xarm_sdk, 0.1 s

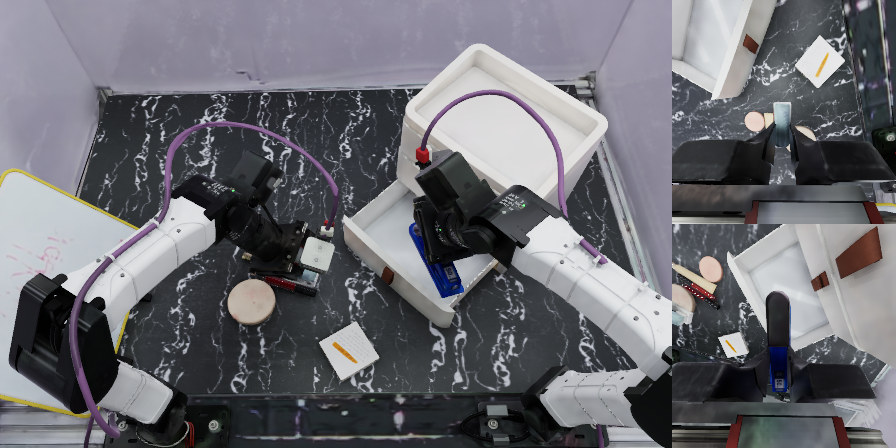R 237 -137 176, 51 17 -85, 27 -96 -3, 24. L 224 90 129, -9 -60 -80, -95 30 -12, 20. Camera -180 0 950, 51 2 -86, 0 -100 -3
right.set_servo_cartesian([236.9, -137.1, 175.6, -178.0, -32.2, 14.7])
right.set_gripper_position(224)
left.set_servo_cartesian([224.4, 89.7, 129.3, -171.5, -36.5, -112.9])
left.set_gripper_position(188)

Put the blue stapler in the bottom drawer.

right.set_servo_cartesian([292.5, -126.5, 161.3, -180.8, -38.9, 12.3])
right.set_gripper_position(0)
left.set_servo_cartesian([228.6, 84.7, 135.3, -169.4, -36.8, -114.1])
left.set_gripper_position(0)
